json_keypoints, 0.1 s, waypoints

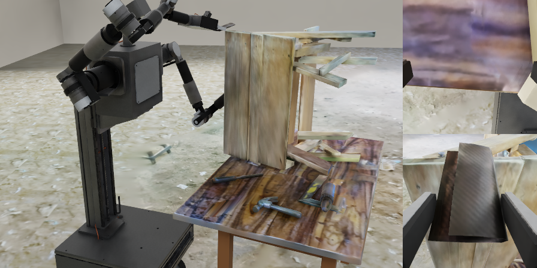R 386 98 661, 51 82 -26, 85 -52 3, 42. L 481 420 104, 4 -1 -100, 0 -100 1, 82. Camera 950 -1679 866, -32 88 -34, 94 34 0
{"right": {"points": [325.5, -0.6, 691.9, 360.1, 113.9, 659.8, 412.7, 81.9, 661.5]}, "left": {"points": [476.7, 421.2, 224.1, 481.2, 369.2, 104.7, 481.4, 471.2, 103.8]}}

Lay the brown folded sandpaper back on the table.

{"right": {"points": [324.9, -12.8, 689.6, 362.0, 100.6, 657.8, 411.5, 69.9, 659.5]}, "left": {"points": [476.7, 421.3, 224.1, 481.2, 369.3, 104.6, 481.4, 471.3, 103.8]}}
